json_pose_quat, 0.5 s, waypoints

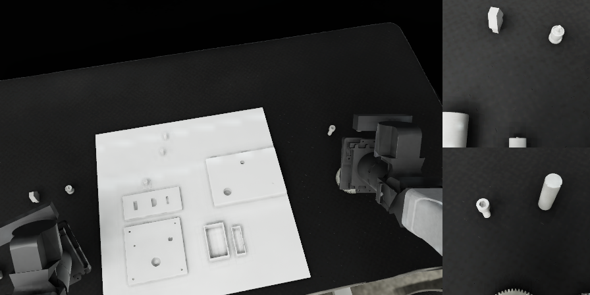R 387 -335 27, 63 -14 -77, -22 -98 0, 49. L 344 249 18, 62 18 -77, 26 -96 -1, 34. Camera 145 -1 763, 44 -10 -89, -22 -98 0
{"right": {"position": [0.387, -0.335, 0.027], "rotation": [0.037, 0.934, -0.106, 0.339], "gripper": 0.049}, "left": {"position": [0.344, 0.249, 0.018], "rotation": [0.050, -0.931, -0.124, -0.338], "gripper": 0.034}}

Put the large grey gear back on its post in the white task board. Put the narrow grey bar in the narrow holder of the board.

{"right": {"position": [0.387, -0.334, 0.026], "rotation": [0.037, 0.935, -0.103, 0.338], "gripper": 0.000}, "left": {"position": [0.345, 0.248, 0.019], "rotation": [0.050, -0.930, -0.124, -0.342], "gripper": 0.000}}
